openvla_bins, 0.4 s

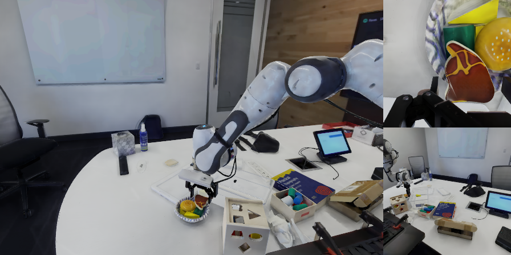R 40 318 950, -3 94 35, -89 -18 42, 81. Camera 681, 3 -94 -35

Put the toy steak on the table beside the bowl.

128 128 128 127 128 128 81
